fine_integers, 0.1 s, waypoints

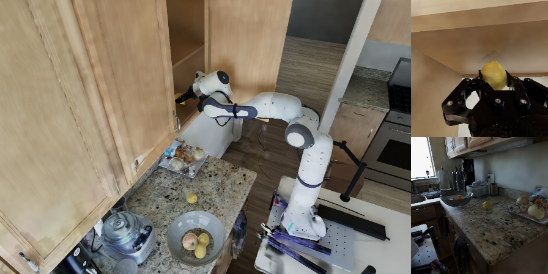R 752 -96 553, 78 -13 -61, 16 99 -1, 51. Camera 114 932 1273, 33 -70 -64, -91 -42 0
75210,-9580,55305,1805,22176,-965,5093

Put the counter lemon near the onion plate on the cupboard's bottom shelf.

81887,-10871,54305,1671,21946,-840,1127
